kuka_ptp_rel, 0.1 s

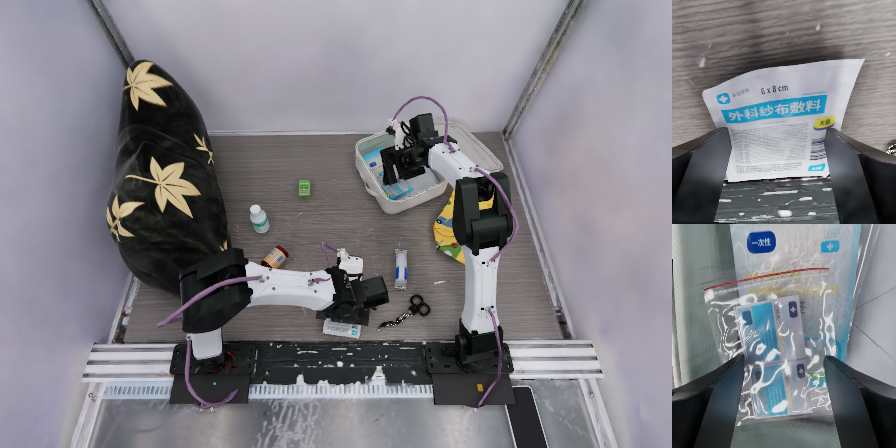R joints 10 128 102 -32 -18 -10, 512 -168 61, 44 40 -80, 47 -87 -17, 66. L joints -76 106 64 -41 -20 -67, 109 -8 17, 35 -2 -94, -13 -99 -2, 74. Camera -178 -10 947, 51 2 -86, 0 -100 -2

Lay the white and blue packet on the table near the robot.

R: PTP_REL {A1 0.05, A2 0.02, A3 0.01, A4 0.03, A5 0.01, A6 0.04}
R: GRIP(25.4)
L: PTP_REL {A1 -0.01, A2 0.04, A3 -0.03, A4 0.08, A5 0.00, A6 -0.10}
L: GRIP(34.3)
